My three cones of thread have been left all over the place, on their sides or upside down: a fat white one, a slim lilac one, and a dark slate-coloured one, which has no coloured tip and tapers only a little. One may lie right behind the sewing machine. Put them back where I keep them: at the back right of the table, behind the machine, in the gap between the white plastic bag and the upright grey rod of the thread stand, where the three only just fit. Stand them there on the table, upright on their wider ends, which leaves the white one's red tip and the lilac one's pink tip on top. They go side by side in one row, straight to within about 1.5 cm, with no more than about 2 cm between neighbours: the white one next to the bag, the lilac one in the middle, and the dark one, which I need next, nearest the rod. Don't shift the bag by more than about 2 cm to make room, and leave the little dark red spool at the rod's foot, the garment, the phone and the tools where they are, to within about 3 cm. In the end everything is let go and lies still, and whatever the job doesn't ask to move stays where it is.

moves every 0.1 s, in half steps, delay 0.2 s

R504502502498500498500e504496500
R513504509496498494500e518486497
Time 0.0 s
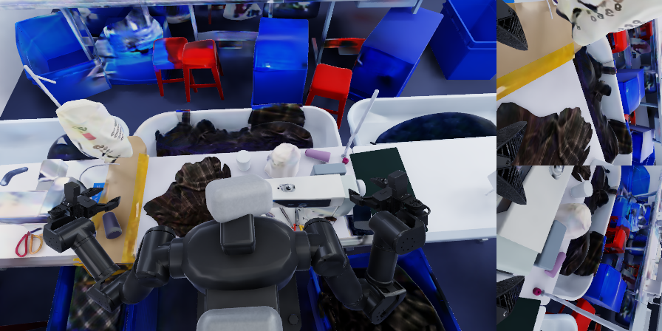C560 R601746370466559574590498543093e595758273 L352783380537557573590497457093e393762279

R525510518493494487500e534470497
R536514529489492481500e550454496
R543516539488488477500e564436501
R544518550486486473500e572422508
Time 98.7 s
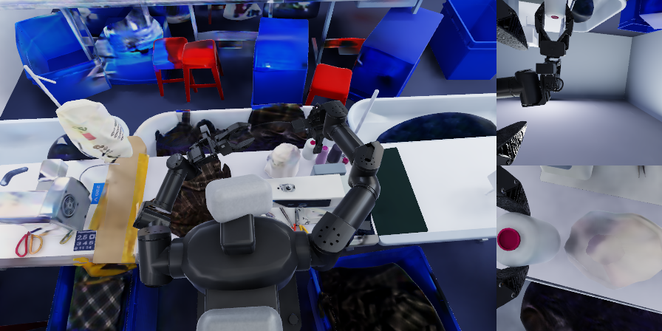C560 R574795441497600499474500597066e592711359 L507739428591482537480402501093e413757334

R500524498
R500524500
R500528500
R500532498
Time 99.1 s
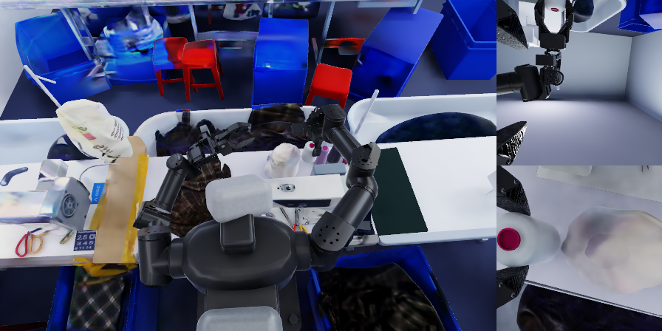C560 R574800440497600499474500597066e591714359 L507739428591482537480402501093e413757334

R500530498
R500528498
R502524498
R502522498
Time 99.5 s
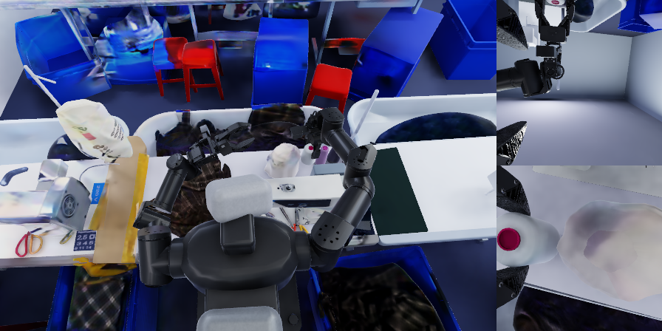C560 R574806440497600499474500597066e589716360 L507739428591482537480402501093e413757334

R500520500
R500520500
R500518500
R502516498
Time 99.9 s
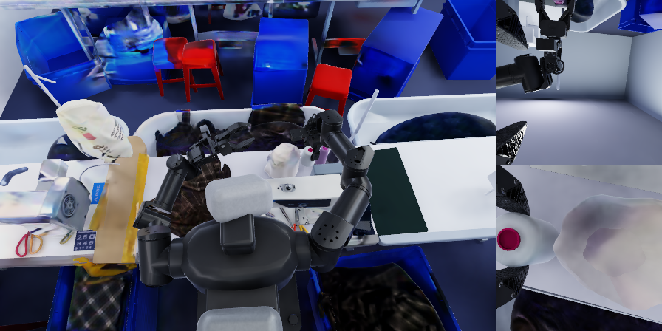C560 R574810440497600499474500597066e588718360 L507739428591482537480402501093e413757334

R500516498
R502514500
R500512500
R500512500
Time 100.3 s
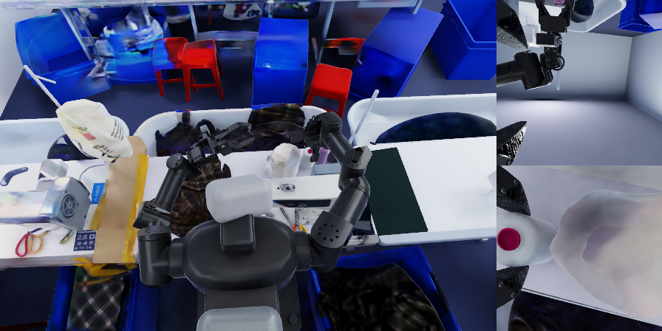C560 R574813440497600499474500597066e586720360 L507739428591482537480402501093e413757334

R500510498
R500510498
R502508500
R500508500
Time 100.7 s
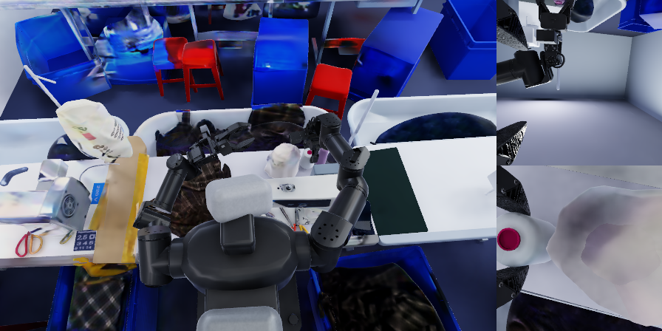C560 R574815440497600499474500597066e585721361 L507739428591482537480402501093e413757334

R500506500
R500506500
R502506500
R502508500
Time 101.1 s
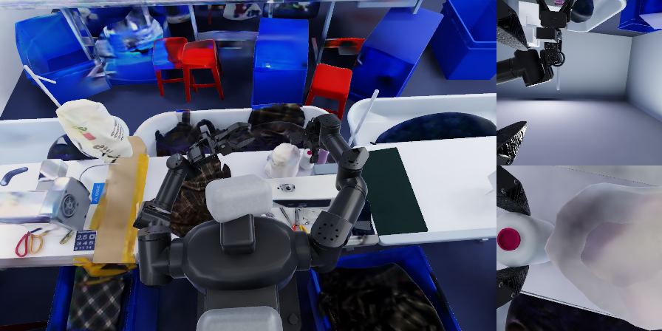C560 R574816440497600499474500597066e584721361 L507739428591482537480402501093e413757334

R500508500
R500506498
R500506498
R500506500
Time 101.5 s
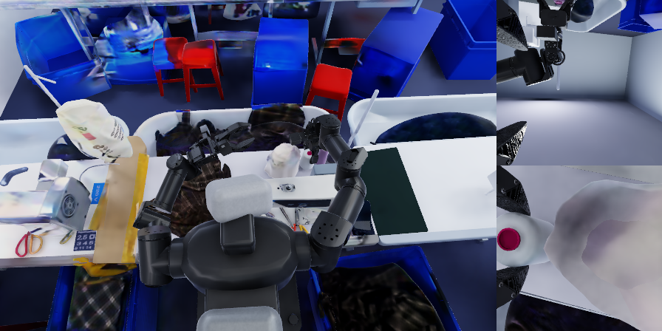C560 R574817440497600499474500597066e583722361 L507739428591482537480402501093e413757334

R502506500
R500506500
R500506500
R500506500
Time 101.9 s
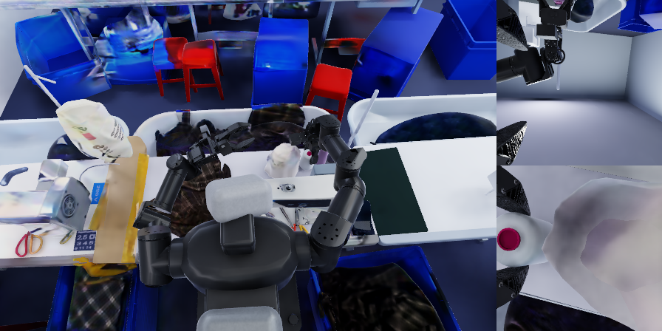C560 R574818440497600499474500597066e583722361 L507739428591482537480402501093e413757334

hold
hold
hold
hold
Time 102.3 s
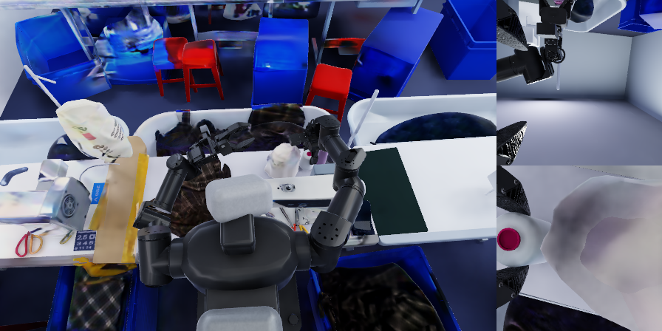C560 R574819440497600499474500597066e582722361 L507739428591482537480402501093e413757334

R500500500500500500519
R500500500500500500519
R500500500500500500515
R500500500500500500506
hold
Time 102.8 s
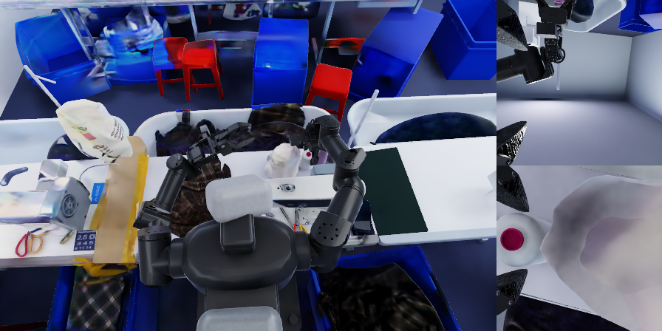C560 R574819440498600499474500597082e582722361 L507739428591482537480402501093e413757334

hold
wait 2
R500488500
R502476500
R504468500
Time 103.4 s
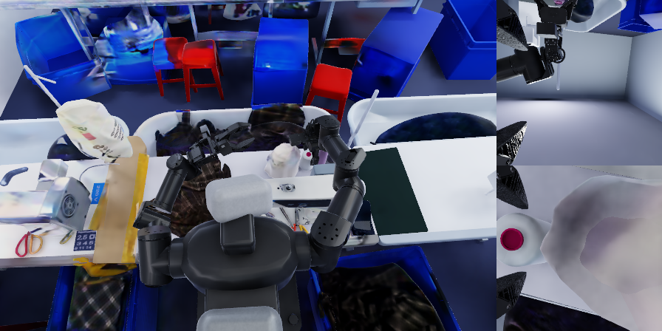C560 R574819440498600499474500597084e583722361 L507739428591482537480402501093e413757334

R502478502
R500478502
R500472500
R500466502
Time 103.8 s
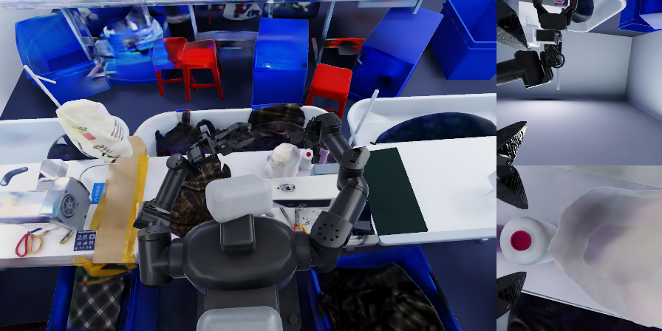C560 R574814440498600499474500597084e585720361 L507739428591482537480402501093e413757334

R500466502
R500468502
R500476502
R500476502500500502509
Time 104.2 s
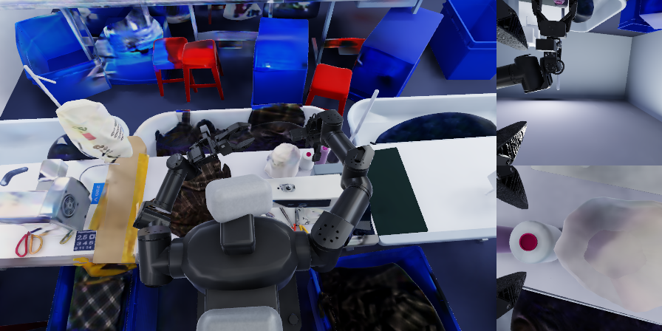C560 R575809440498600499474501597084e588717360 L507739428591482537480402501093e413757334

R500470502500500502509
R500466504502500502508
R498466502
R498468500500498500500
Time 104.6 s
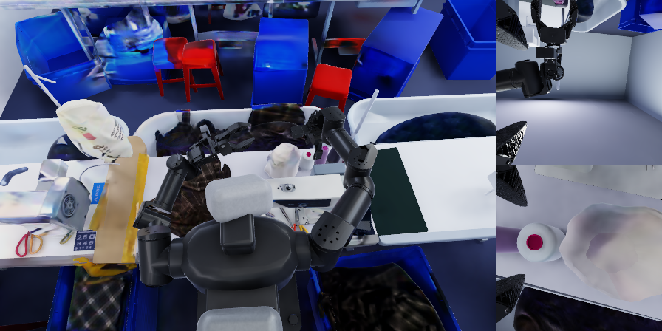C560 R575804440497600499474500596091e590715360 L507739428591482537480402501093e413757334

R498468502
R498476504
R500476502500498500500
R498472500
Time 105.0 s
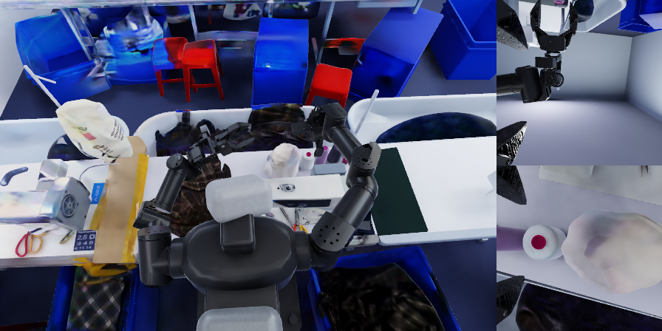C560 R574797441497600499472500596093e591712359 L507739428591482537480402501093e413757334

R498466504500496502500
R498466504
R498468504500498500500
R496480502
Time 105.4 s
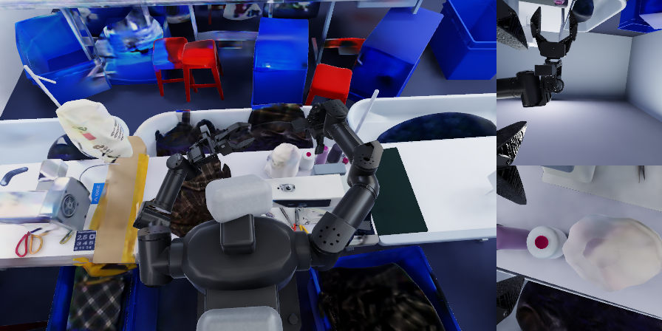C560 R574792441497600498470501595093e592710359 L507739428591482537480402501093e413757334

R498490502
hold
hold
hold
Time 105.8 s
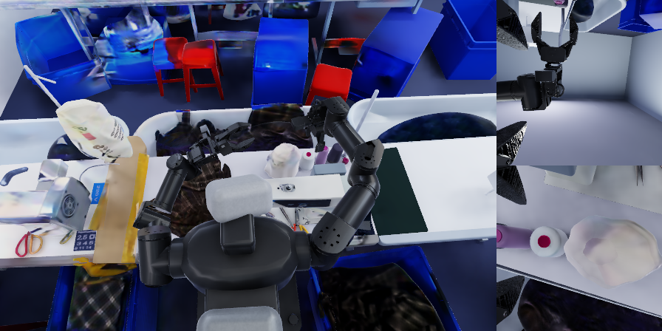C560 R573790441497600498469501595093e592709359 L507739428591482537480402501093e413757334

hold
hold
hold
hold
